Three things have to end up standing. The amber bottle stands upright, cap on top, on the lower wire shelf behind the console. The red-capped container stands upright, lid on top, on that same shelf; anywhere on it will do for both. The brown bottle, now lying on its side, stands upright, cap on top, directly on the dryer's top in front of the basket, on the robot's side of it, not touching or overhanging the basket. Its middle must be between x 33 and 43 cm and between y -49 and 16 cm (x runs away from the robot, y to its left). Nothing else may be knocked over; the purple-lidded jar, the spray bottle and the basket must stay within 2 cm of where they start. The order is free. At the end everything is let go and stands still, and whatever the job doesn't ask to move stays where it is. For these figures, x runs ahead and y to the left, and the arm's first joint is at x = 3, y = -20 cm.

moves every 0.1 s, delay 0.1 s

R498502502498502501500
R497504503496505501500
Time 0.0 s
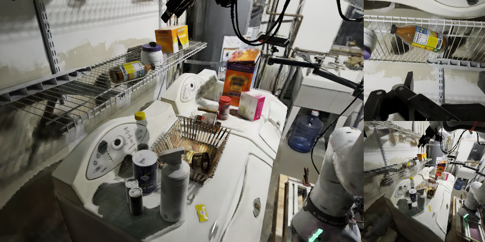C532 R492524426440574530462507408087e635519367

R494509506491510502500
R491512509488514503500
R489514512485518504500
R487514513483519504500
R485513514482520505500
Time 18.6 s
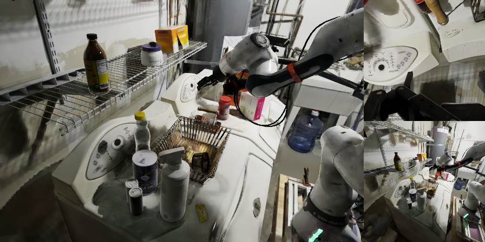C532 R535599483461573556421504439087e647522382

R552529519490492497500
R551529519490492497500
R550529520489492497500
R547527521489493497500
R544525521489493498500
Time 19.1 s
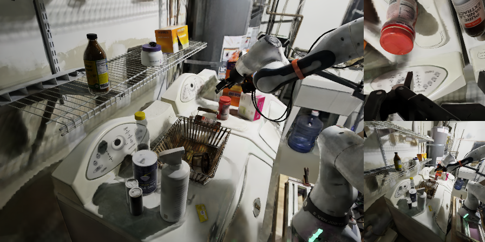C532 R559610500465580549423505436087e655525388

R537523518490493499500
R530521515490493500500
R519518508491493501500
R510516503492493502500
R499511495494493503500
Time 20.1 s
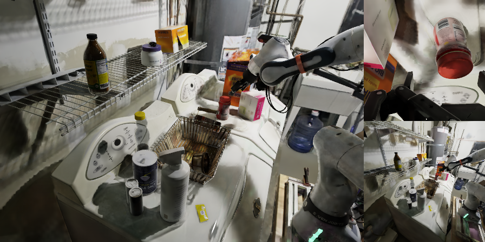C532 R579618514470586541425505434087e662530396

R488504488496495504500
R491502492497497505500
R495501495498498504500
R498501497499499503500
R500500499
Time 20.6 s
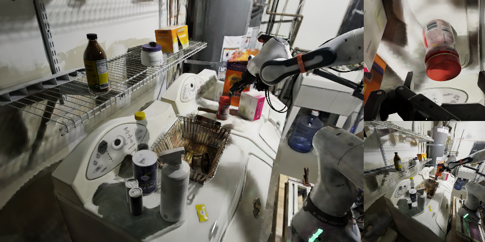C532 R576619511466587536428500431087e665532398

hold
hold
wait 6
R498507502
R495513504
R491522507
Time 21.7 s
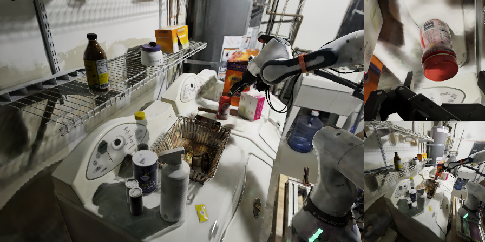C532 R575619510464587534429498430087e666533399

R488529511
R487533514502502498500
R488531517502502498500
R492521517503503498500
R495514518503503498500
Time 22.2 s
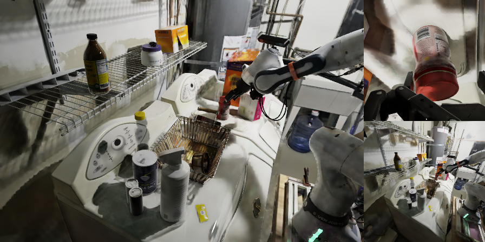C532 R570632511463587533430497429087e661534406

R497510519503503498500
R498509518503503498500
R500504516503503498500
R499502515503503499500
R499501514503503499500
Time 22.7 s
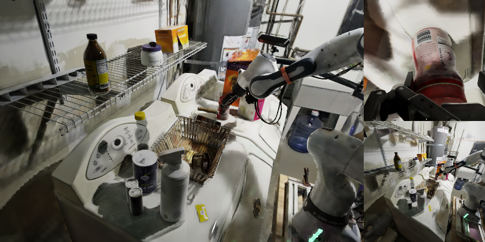C532 R568638513464587532430497429087e657535411

R499502515503503499500
R499503514503503500500
R498503514503503500500
R498503514503503500500
R498501513503502500500
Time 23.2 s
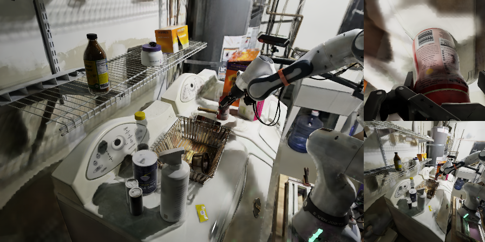C532 R567641515465588533429498429087e655536413

R499498513503502500500
R499496512503502501500
R500495512503503501500
R500495511502503501500
R500496510502502501500
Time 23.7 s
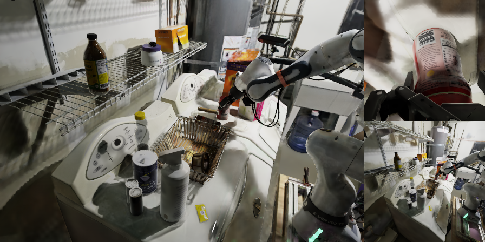C532 R567642516465587534429499430087e654537414

R500496509
R499498506
R498499503
R498501501
R498501500
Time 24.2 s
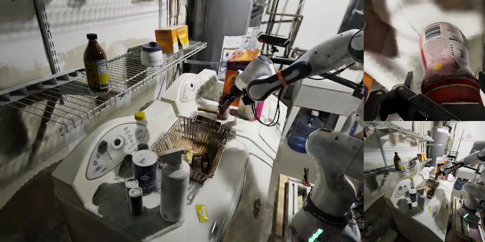C532 R567640518466587536428500431087e654537414

R498501500
hold
hold
hold
hold
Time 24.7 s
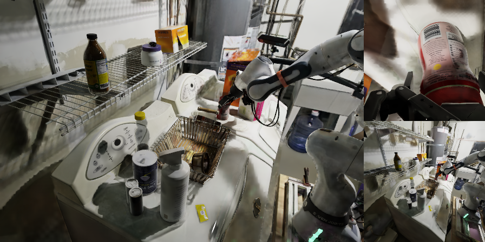C532 R567641518465587536428499431087e654537415

hold
hold
hold
R500499499500500499460
R499499498500500499460
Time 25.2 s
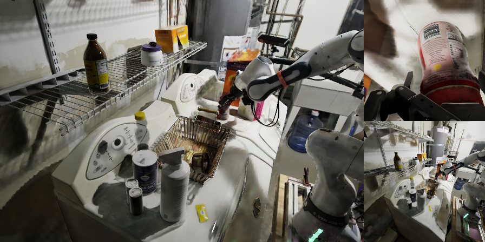C532 R566641518465587536428499431086e654538415

R499499498500500499460
R500499498500500499460
R501500499500500499460
R502500499500500499460
R502500499500500499460
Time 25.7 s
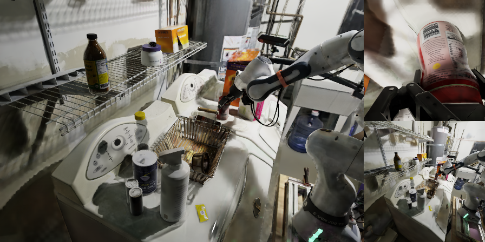C532 R566641518464586536428499431069e654538415

R502500499
R502490499
R502481499
R497465495
R494453492
R483446482
R473445473
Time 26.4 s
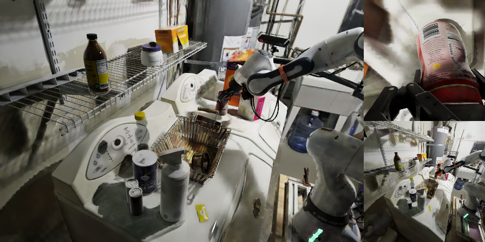C532 R562630517463585536429499430069e656536412

R466449466499501497490
R462453462499502495490
R461458460498503494490
R461462459498504494490
R460465459498504494490
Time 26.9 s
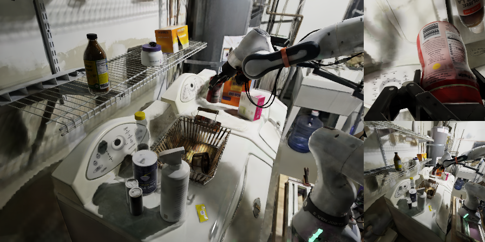C532 R546607506460584536431498428069e654530403

R460467460498504495490
R459469459498504495490
R458471459497504495490
R457472458497504495490
R456474458497504495490
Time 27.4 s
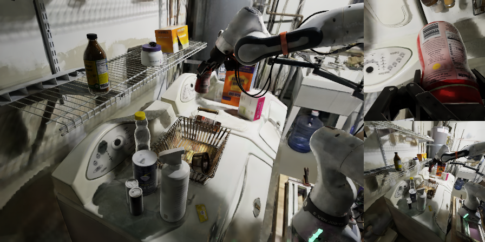C532 R528588491460584536431498428069e648526396

R454475458497504495490
R452476458497504494490
R448477459498504494490
R444478459498504494490
R447484464498504494490
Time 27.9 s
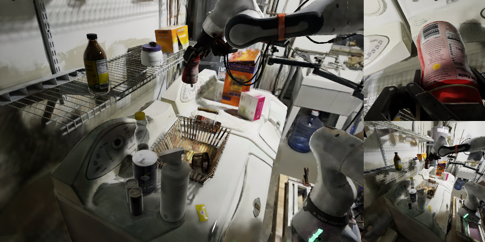C532 R512571475460584536430497428069e640523391

R451490470498504494490
R455494475499504494490
R466501482499504494490
R465502484499503494490
R462502485499502495490
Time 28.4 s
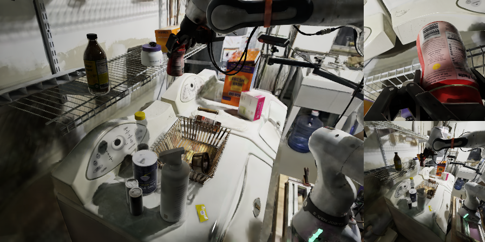C532 R496560465461585536429497429069e626521385

R458501485499502495490
R453501488500501494490
R449503491501501493490
R449506496502501493490
R446512502503501493490
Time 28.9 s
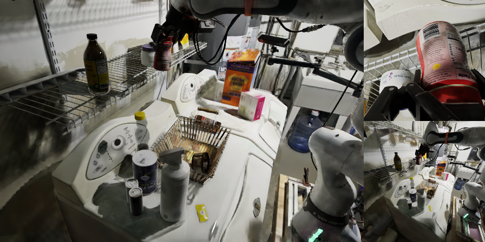C532 R483553459460585534429494430069e610523378

R444517506502501493490
R449521508501501493490
R450525511501501493490
R452528511501500494490
R460529508500499495490
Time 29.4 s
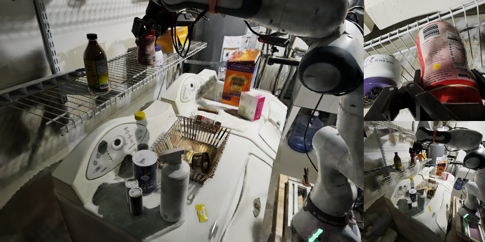C532 R468549459462585536428497431069e590532375

R464535507499499495490
R469538506499499495490
R473539505498499495490
R478542504498499495490
R483544503498499496490
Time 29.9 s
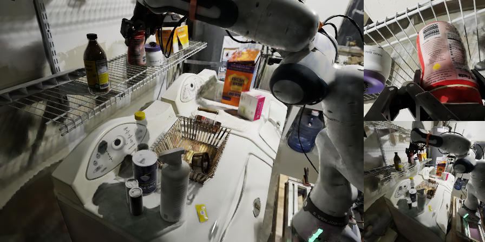C532 R459551460463585538428499431069e579540379

R487544503497499496490
R489543502497499497490
R490543502497499497490
R491544502497499498490
R491546501497499497490
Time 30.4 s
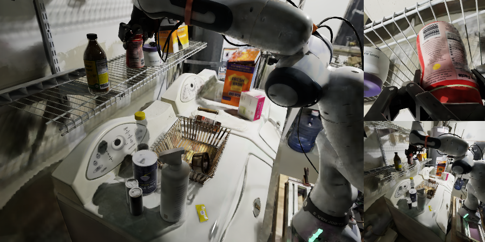C532 R457554461464585539427500431069e578542380

R492544500497499497490
R494540499497499497490
R494536499497499497490
R495535499497499497490
R495534499497499497490
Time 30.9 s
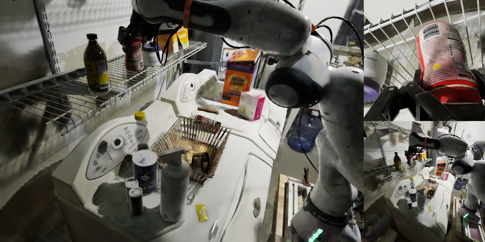C532 R456556461463585538428500431069e577542379

R495534499497499497490
R495530500497499498490
R495521501
R497510502
R499501502
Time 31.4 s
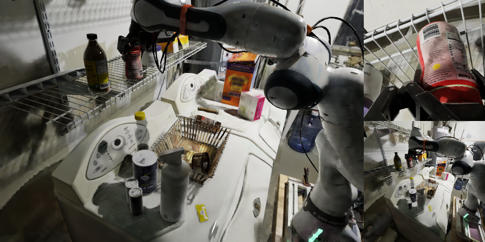C532 R455565461465587536428499431069e577542378

hold
hold
hold
R501501500500500499519
R501502500500500499519
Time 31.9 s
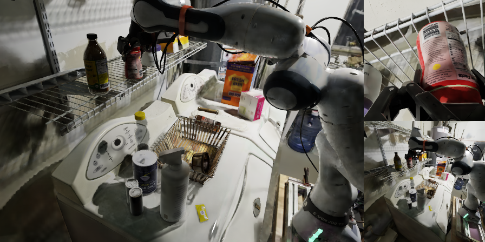C532 R455565461465587535428499430069e576543378

R501502500500500499519
R500502500500500499513
hold
R500501500
R506497494
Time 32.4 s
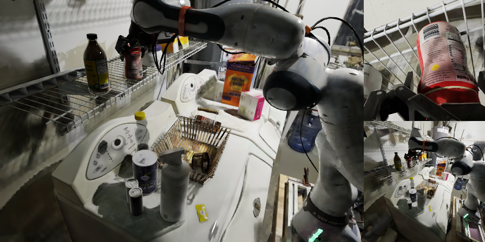C532 R455566461465587536428500430087e576542378

R512493487
R527488476
R541486466498499500500
R558499473493496499500
R570516481488493499500
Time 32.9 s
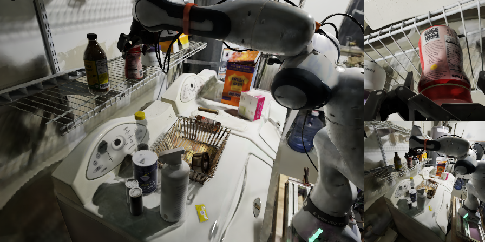C532 R459562458466586538429503430087e581539375

R574535498484490499500
R571546510483486498500
R565550516483484498500
R557549517482483499500
R551546519482483500500
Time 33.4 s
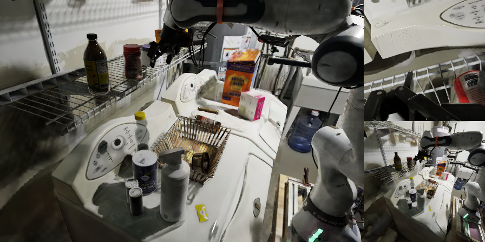C532 R484573463467593519437493423087e598527377

R548544520482483499500
R546542522482483499500
R544543526483484498500
R542546531484484496500
R540547534485484495500
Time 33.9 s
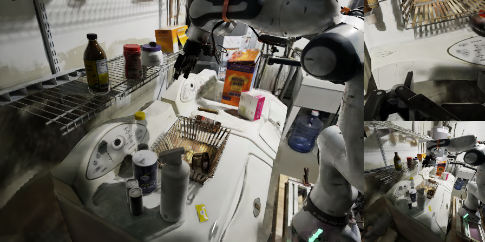C532 R506590473468594489454474415087e599529386

R537548536485484495500
R536549538485485495500
R536551537485485495500
R537552536485485495500
R536552533486486495500
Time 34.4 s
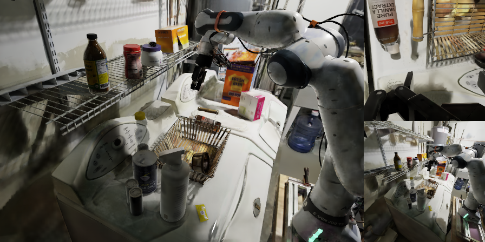C532 R523609486476590464469458415087e590541403

R535552531487486495500
R530548526489488496500
R525543522491490497500
R518533516494493498500
R513524511495495498500
